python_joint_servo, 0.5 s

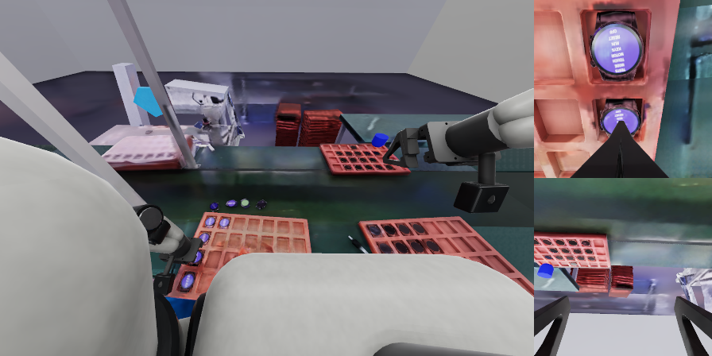R joints 59 92 127 -127 33 -67 -99, 321 -243 403, 57 0 -82, -4 100 -2, 89. L joints -72 79 -112 -111 -82 -31 -20, 226 310 53, 0 0 -100, 9 100 0, 0. Torso joints 618. Base. Camera 65 60 598, 70 0 -71, 0 -100 1
right.servo_j([1.036, 1.613, 2.216, -2.210, 0.569, -1.178, -1.733])
right.gripper.move(0.089)
left.servo_j([-1.263, 1.387, -1.957, -1.938, -1.436, -0.541, -0.344])
left.gripper.move(0.000)
torso.move(0.618)
base.move(0.000, 0.000, 0.000)

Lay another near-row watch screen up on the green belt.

right.gripper.move(0.090)
left.servo_j([-1.316, 1.457, -2.001, -1.994, -1.454, -0.565, -0.344])
left.gripper.move(0.033)
